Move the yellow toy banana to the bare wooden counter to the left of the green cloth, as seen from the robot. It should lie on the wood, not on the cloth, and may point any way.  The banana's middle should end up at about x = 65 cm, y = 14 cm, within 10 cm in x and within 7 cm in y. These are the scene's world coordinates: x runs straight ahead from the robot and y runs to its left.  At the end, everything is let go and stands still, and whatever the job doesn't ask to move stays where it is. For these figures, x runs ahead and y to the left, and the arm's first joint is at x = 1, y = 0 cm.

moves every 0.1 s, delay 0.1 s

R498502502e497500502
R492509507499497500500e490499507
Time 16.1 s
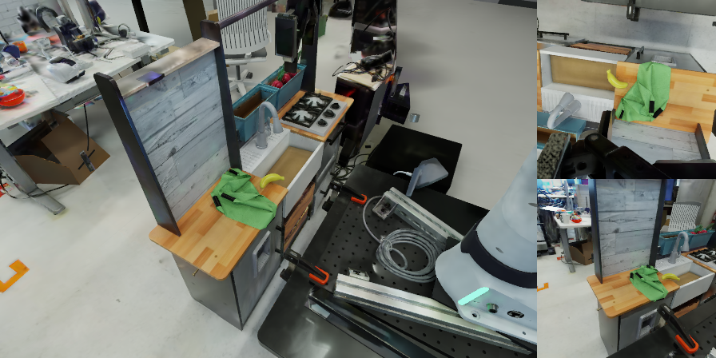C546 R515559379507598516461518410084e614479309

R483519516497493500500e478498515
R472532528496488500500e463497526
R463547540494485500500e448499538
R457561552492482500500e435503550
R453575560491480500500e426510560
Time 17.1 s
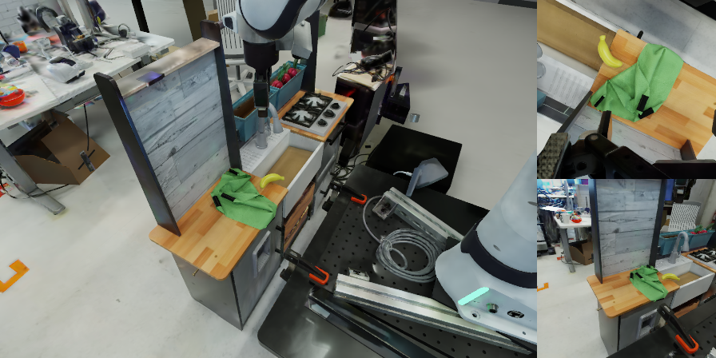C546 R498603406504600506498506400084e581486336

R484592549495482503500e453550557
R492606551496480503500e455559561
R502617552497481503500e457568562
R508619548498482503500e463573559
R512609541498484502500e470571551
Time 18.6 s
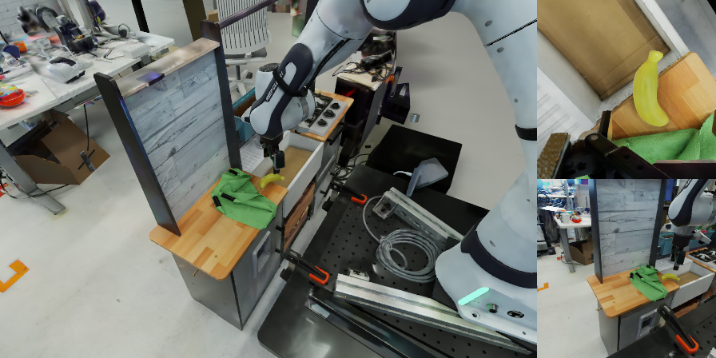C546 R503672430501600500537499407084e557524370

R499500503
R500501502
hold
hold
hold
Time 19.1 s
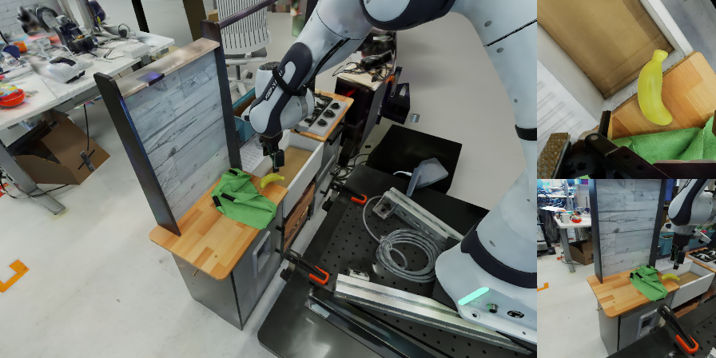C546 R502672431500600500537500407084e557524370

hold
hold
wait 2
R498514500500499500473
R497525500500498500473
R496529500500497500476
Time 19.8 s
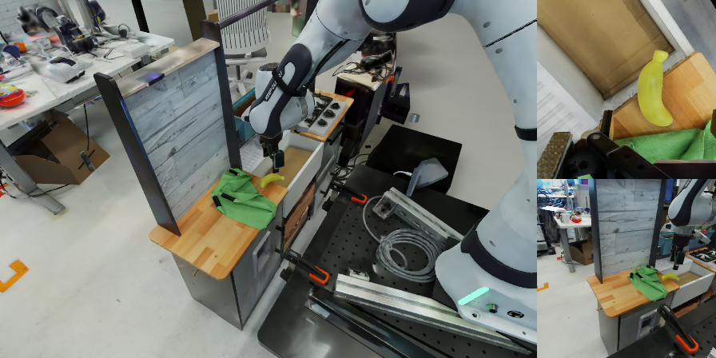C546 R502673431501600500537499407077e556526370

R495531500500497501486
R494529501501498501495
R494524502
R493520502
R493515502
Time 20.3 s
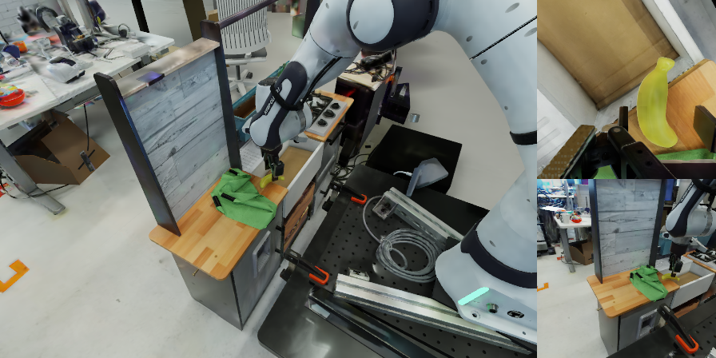C546 R503683431502600499539498408057e554533372

R494512502
R494511501
R494511501
R495510500
R495508500
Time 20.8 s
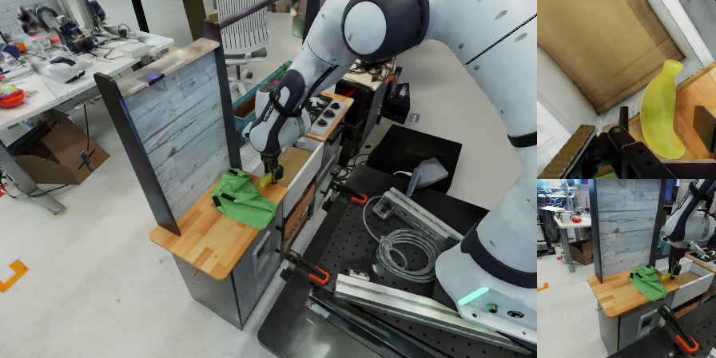C546 R502688431502600499539498408057e553537373

R495507500
R495505500
R495504500
R495502500501499502460
R495501500501499502460
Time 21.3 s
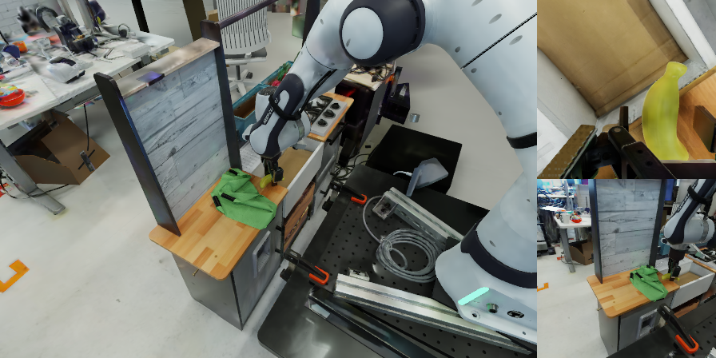C546 R502690431501600499539498408056e553539374

R495501500501499501460
R495501499501500501460
R496501499501500501465
R498501499500500501472
R499501499500500500473
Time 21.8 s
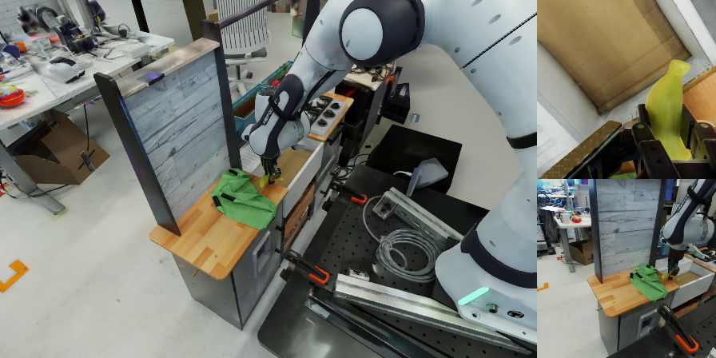C546 R501690431500600500540500408026e553539374

R500501499500500500474
R500501499500500500474
hold
hold
hold
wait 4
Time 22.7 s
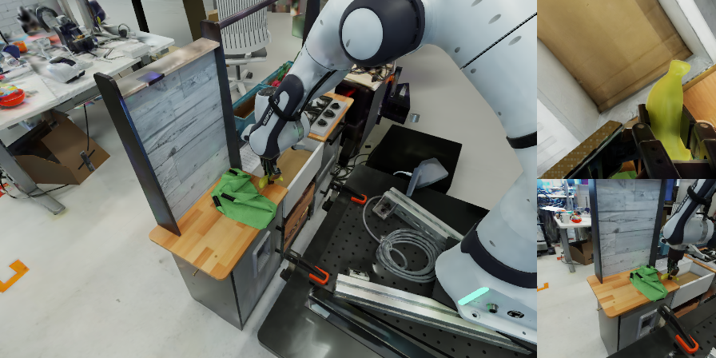C546 R501690431500600500540500408026e553539374

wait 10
R500488497
R498475496
R490458484
R482442473500501500490
R478439465500503499490
R478443459500504498490
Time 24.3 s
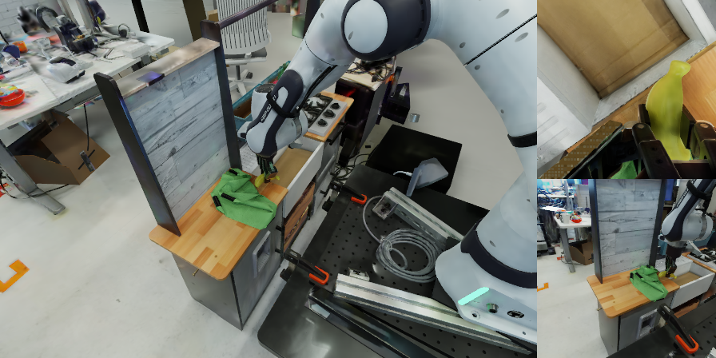C546 R496684428498600500539501408026e553535372

R481451456499506497490
R483460456499507497490
R484467457499509497490
R484470459499509497490
R492475471499507497490
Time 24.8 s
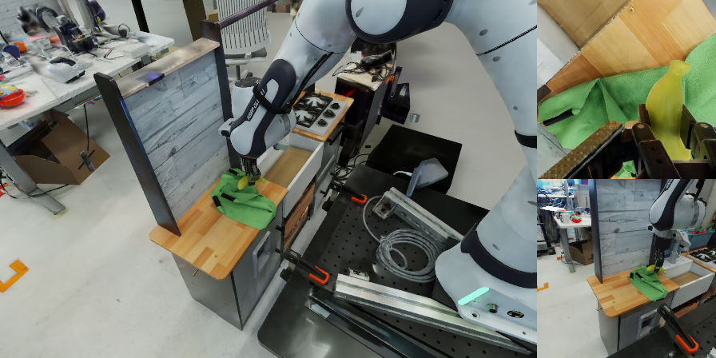C546 R484674413497600501532501405026e549526363

R491477472499508497490
R489479470499509497490
R484480465499510497490
R489481472499508497490
R487483471499508498490
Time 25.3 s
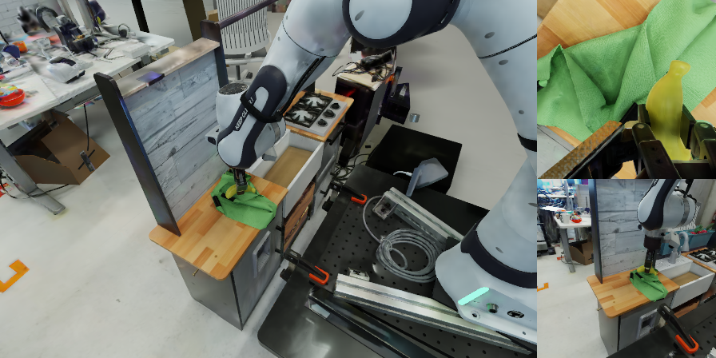C546 R477672402498600501523501403026e545524356

R486485470499509498490
R482487467499510498490
R487487475499508498490
R485492474500507497490
R482497474500508497490
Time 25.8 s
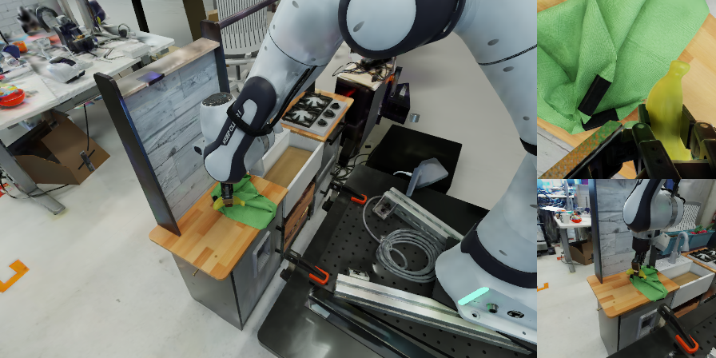C546 R470672390498600500514500401026e541524350

R478502471500509498490
R481501479499506498490
R480508480500505498490
R479513483500505498490
R478517482500505498490
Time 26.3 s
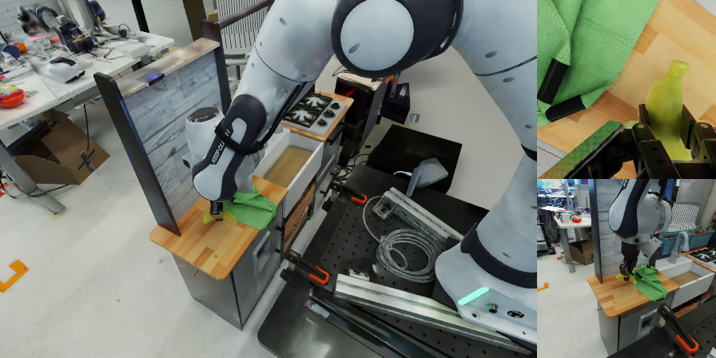C546 R464676379499600500507500400026e537527344

R480514486500504499490
R483514490
R486512495
R487511499
R488509500
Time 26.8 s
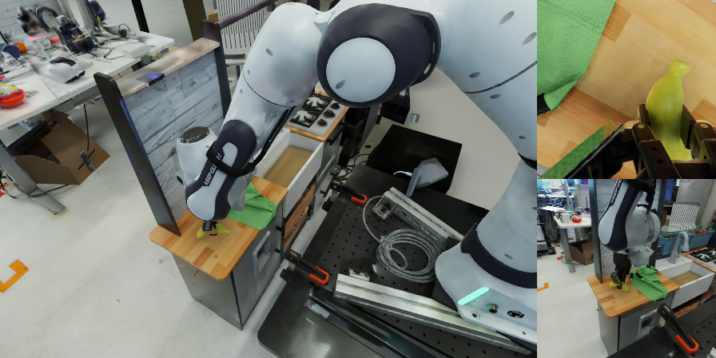C546 R460684372500600499504499400026e533534342

R488505501
R489503502
R489502502
R490501503
R490501503
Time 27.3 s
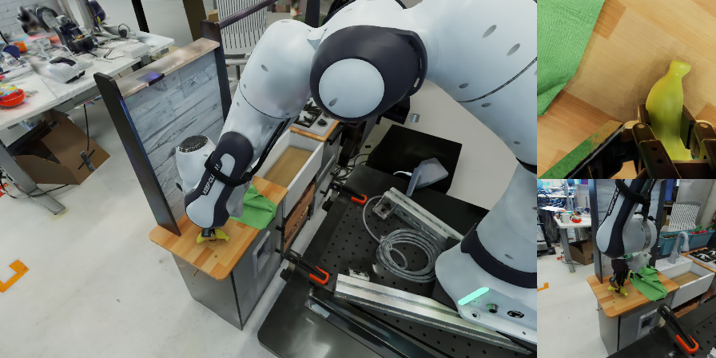C546 R459689371500600499504499400026e532539342

R491500503
R491500503
R492500502
R492501502
R493501502
R493501502
R493501502
R493501502
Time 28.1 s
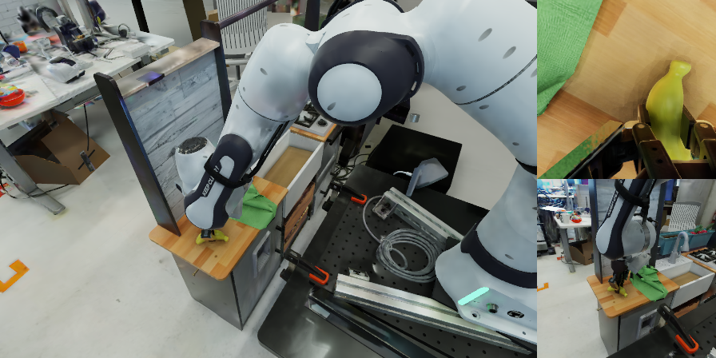C546 R458690371500600499503499400026e531540341

R494501502
R496501502
R497501502
R498501501
R499501501
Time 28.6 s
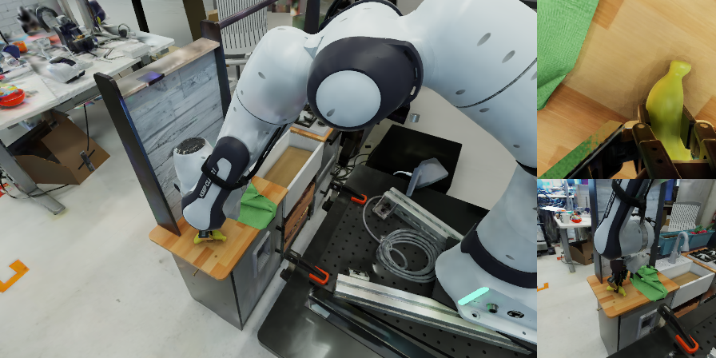C546 R457690371499600500503500400026e531541340

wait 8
R499501501500499499532
R499501501500499499532
R499501501500499499532
R500499502500499499524
R499495502500499499515
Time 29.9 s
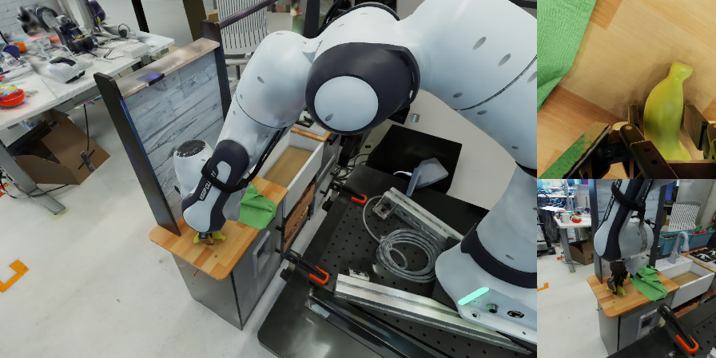C546 R457691371500600500503500400047e530542340

R500493502500499499506
R501494501
R502495500
R503495499
R503496499
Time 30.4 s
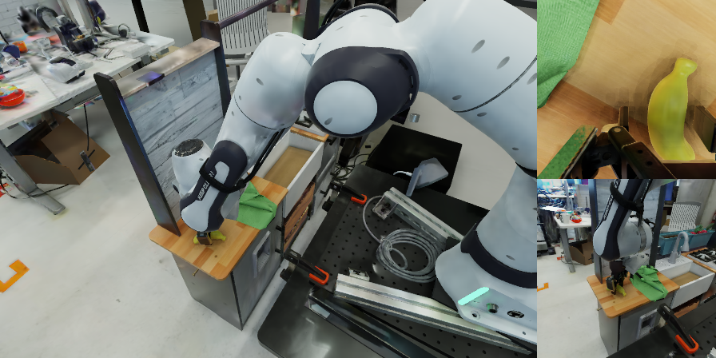C546 R456691372500600500503500400057e530543340

R502496499
R502496499
R502496499
R502482499500500500511
R503468498500500500511
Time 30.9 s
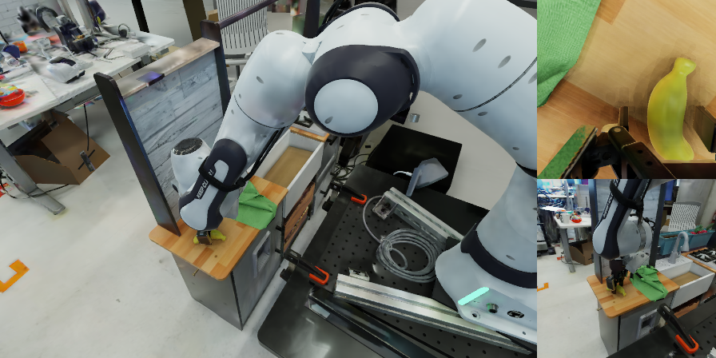C546 R456690372500600500504500400058e530541340

R507448497500500500525
R511433495500500500517
R516429492500500499516
R521430489500500499507
R520452490
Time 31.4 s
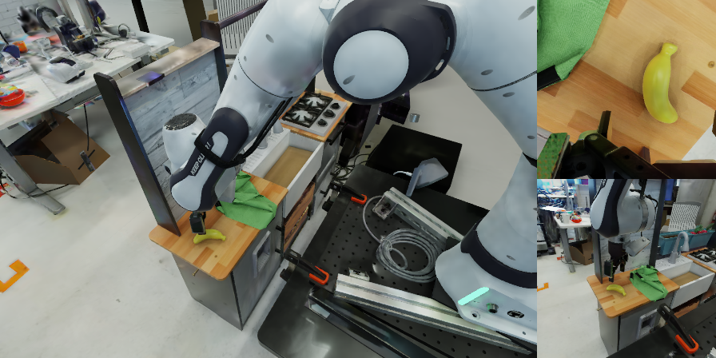C546 R455672372499600500504500400085e534529338

R518474492
R515491495
R511501497
R507504499
R504503500
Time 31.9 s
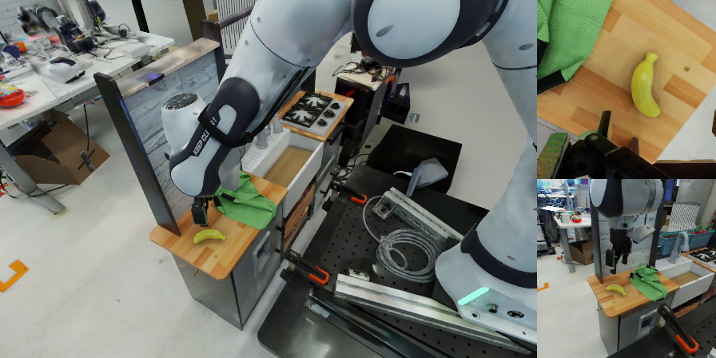C546 R459662370501600499504499400084e539519336

hold
hold
R498499502
R498499501
hold
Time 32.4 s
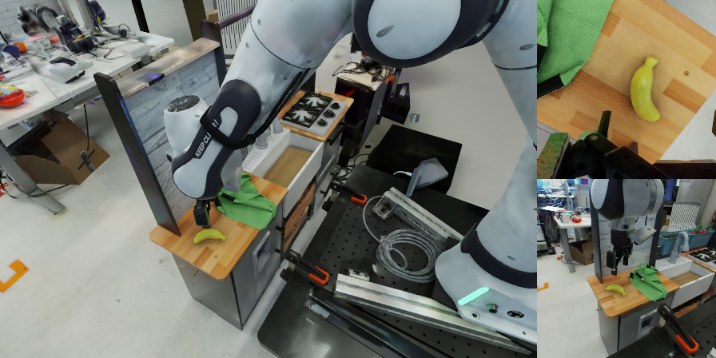C546 R460663369501600499504499400084e539519336

hold
hold
hold
hold
hold
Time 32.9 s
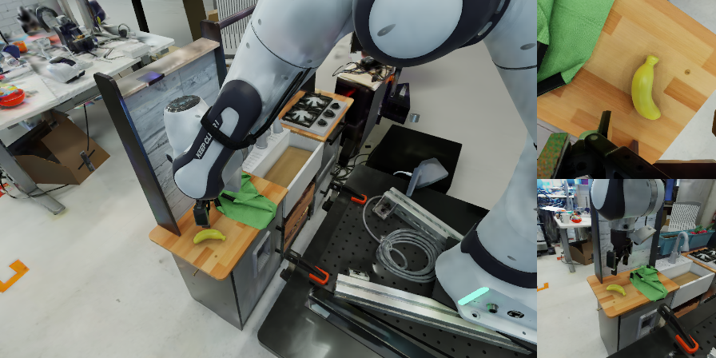C546 R460662370500600500504500400084e539518336

hold
hold
hold
hold
hold
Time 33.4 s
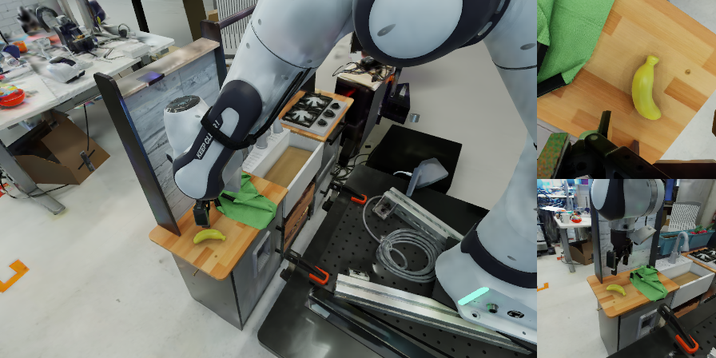C546 R460662370500600500504500400084e539518336

hold
hold
hold
hold
hold
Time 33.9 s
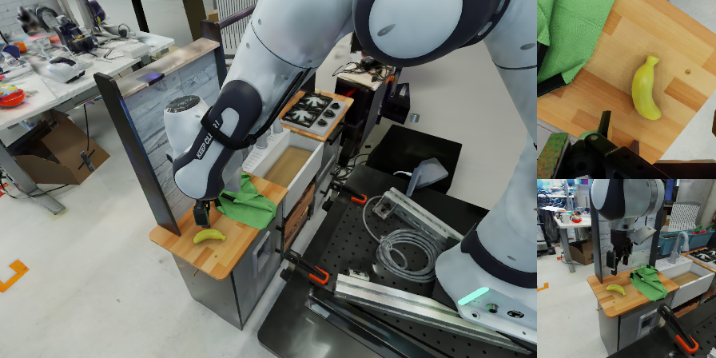C546 R460662370500600500504500400084e539518336

done
